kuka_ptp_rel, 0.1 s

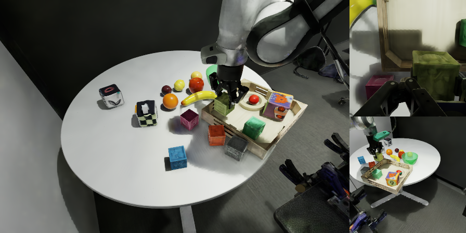R joints -14 27 34 -124 -28 144 -63, 528 196 127, 1 -3 -100, -97 -25 0, 48. Camera 163 535 554, 65 -26 -71, -44 -90 -8

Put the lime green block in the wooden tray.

PTP_REL {A1 0.01, A2 0.95, A3 -1.18, A4 0.32, A5 -0.40, A6 0.83, A7 -0.97}
GRIP(7.9)
